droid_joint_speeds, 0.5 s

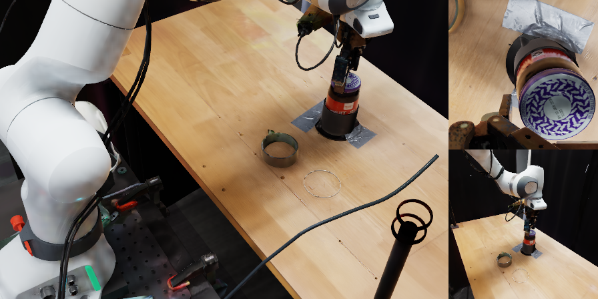R joints 9 33 1 -97 -2 132 66, 670 111 130, 0 1 -100, 84 55 0, 87. Camera -93 -676 973, 35 61 -71, 87 -49 1

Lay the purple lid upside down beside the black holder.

[-0.02, 0.00, 0.02, 0.01, -0.02, -0.01, 0.01, 0.00]
